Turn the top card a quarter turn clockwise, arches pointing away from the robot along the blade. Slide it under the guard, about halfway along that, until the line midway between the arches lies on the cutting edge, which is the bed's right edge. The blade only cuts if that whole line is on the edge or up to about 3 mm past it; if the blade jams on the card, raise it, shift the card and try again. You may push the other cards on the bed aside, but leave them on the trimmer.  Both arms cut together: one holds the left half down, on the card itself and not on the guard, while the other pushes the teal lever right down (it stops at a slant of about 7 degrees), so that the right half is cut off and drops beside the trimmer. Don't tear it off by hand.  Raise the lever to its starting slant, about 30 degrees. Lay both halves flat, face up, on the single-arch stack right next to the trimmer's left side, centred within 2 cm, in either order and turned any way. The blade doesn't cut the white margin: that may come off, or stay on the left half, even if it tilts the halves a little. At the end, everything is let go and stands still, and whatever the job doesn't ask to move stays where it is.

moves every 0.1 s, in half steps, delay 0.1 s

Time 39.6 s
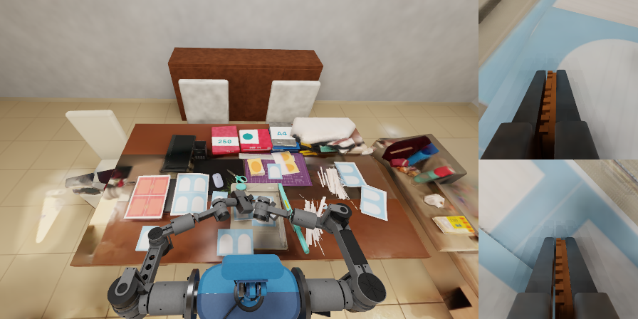C551 R555779375524594522568500426000 L535776392571561535544500410000

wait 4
R501494497
R504488496
R509468487500508504514 L502500499
R512448479502516508506 L504500498
R515434463503544519500 L513500496
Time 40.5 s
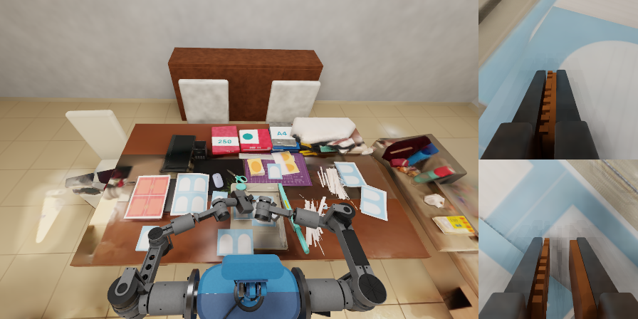C551 R555774372522595521565501424007 L535776392571561535544500410000

R514426448506572530500 L521500494501500497500
R515420441509586536514 L527500491503500496500
R517420440507594537515 L529500490503498496500
R517424453503598528513 L529500490503498496500
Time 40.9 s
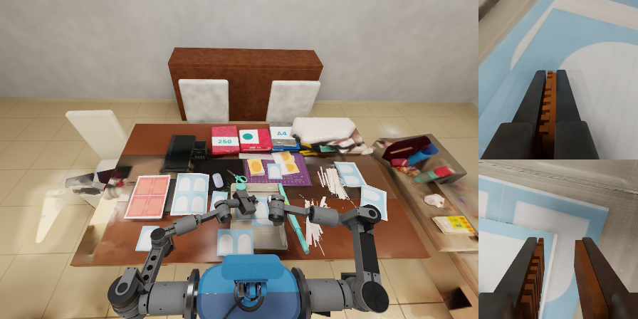C551 R558758360510598516511515402016 L539776391572559536544501410000

R513430464496600520509 L529500490503498496500
R512434474492602511511 L529500490500498496500
R513436480487604504509 L530500489501500497500
R509438482485602505511 L530500489503500496500
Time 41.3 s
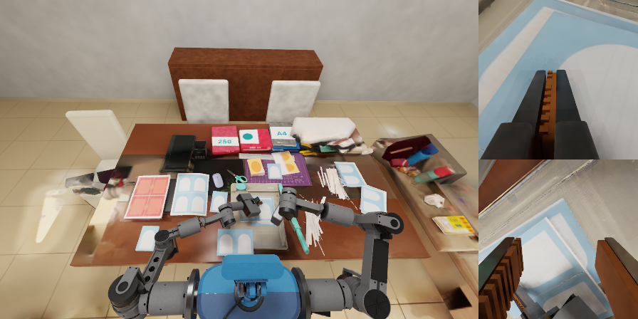C551 R561744353507600506435509424034 L545776389573557538545501411000

R508440480485602505509 L530500487502498495500
R508450485487584504508 L529500490
R505458488489568505506 L529502490501498497500
R504476494495540503500 L530500487503498496500
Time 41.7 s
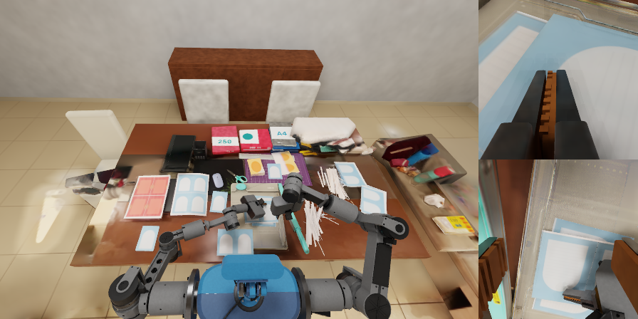C551 R562732349502600492401501485049 L552776387574554539547500411000

R501490497498512501500 L530500487
L527500491501500497500
L527502491500498496500
L516496492
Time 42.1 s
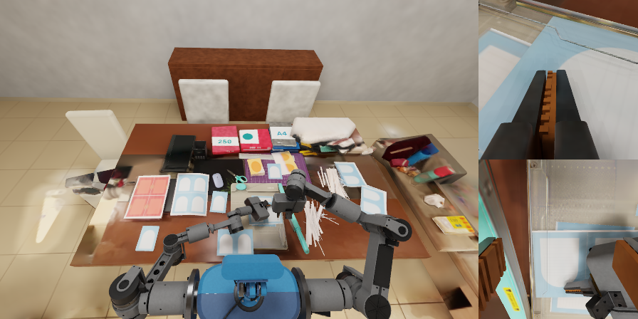C551 R563730348500599490400500497050 L558776385575552541547500412000

L508488494
L488478495502502499514
L471472492501506497508
L453476488501510497511
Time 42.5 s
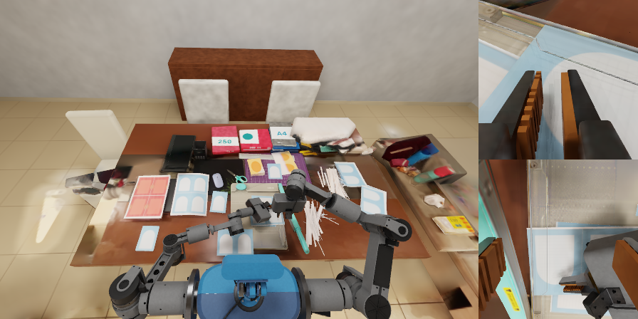C551 R563730348500599490400500497050 L558774382576551539546499411008

L441482485501512497512
L439488486503514496518
L436488485501514497515
L436488488501512497517
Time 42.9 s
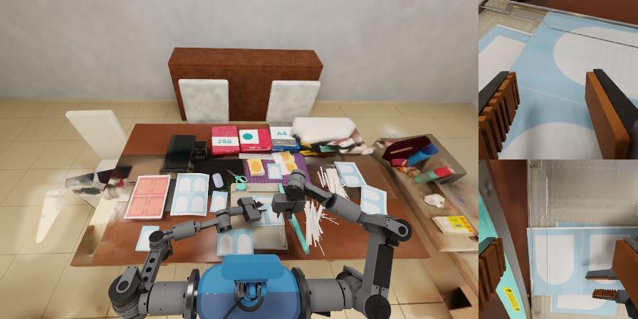C551 R563730348500599490400500497050 L546770378581549532537500407033

L436488488500514496514
L449494488498512496515
L460500491498506496512
L479510493499504498509
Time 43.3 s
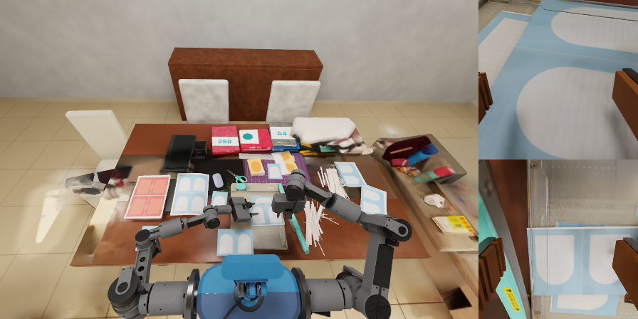C551 R563730348500599490400500497050 L534769375585547524528500404058

L493516499500500500507
L500512500
L500506500
hold
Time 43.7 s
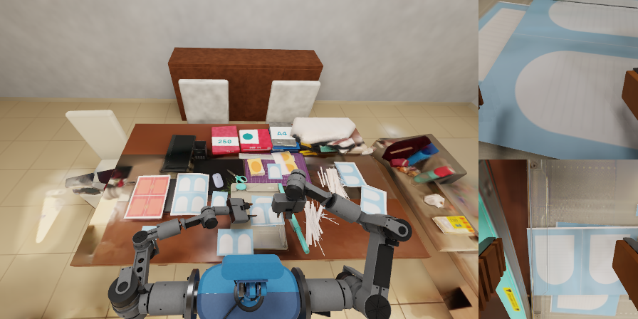C551 R563730348500599490400500497050 L532771375585547524527500404066

hold
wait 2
L505504497500498500500
L508510494500494500500
L509518491500492500500
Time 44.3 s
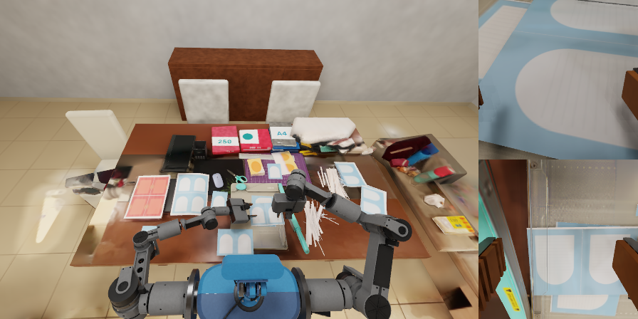C551 R563730348500599490400500497050 L532772375584547525529500404066

L511524490500492500500
L508518494
L503512496
L504508498
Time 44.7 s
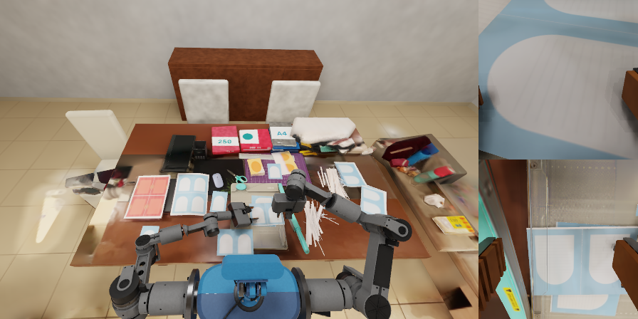C551 R563730348500599490400500497050 L534776373583547529533499406066

L507504501
L516500501
L522500500500502500500
L525500501
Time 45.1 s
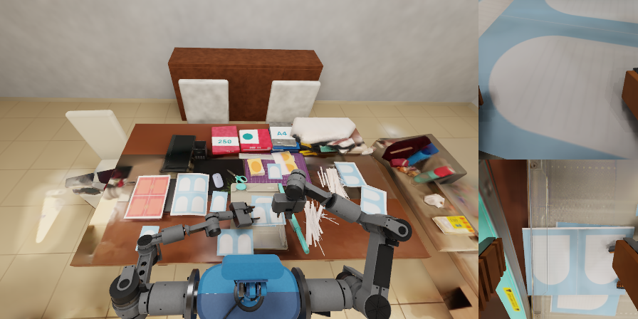C551 R563730348500599490400500497050 L537776373584547529532500405066

L527500500500502500500
L528500497
L527500500500504500500
L529502499
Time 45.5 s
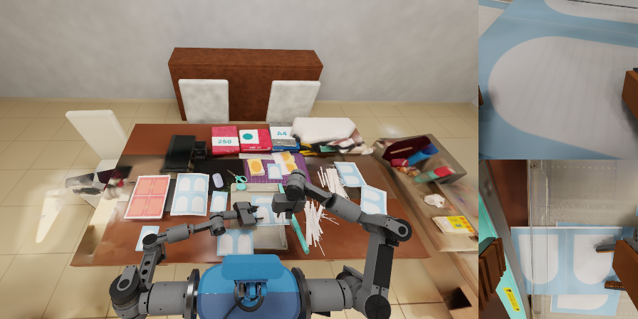C551 R563730348500599490400500497050 L542776374584547527531500405066

L529500499
L529500499
L529500499500504500500
L527500500
